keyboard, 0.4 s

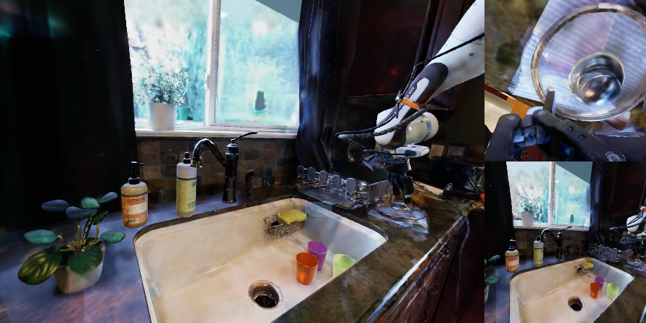R 632 247 700, 28 95 -10, 30 1 95, 88. Camera 324, 1 20 98, 100 -7 0

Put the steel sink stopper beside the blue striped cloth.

> a11 r52 w4
